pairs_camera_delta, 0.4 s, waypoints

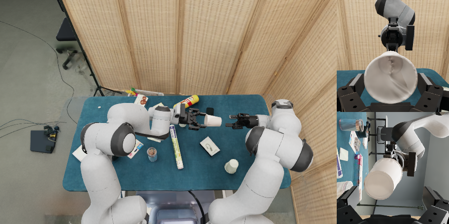R 347 53 1151, -100 -4 4, -2 -54 -84, 85. L 213 49 1168, 99 12 6, -7 82 -56, 71. Camera 1249, -1 -55 -83

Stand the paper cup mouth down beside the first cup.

R: position x=+6 y=+5 z=+5 rotation rx=-1.0 ry=-0.4 rz=+0.1 grip=+1 | L: position x=+6 y=+3 z=-7 rotation rx=+0.5 ry=+5.7 rz=-4.8 grip=-1
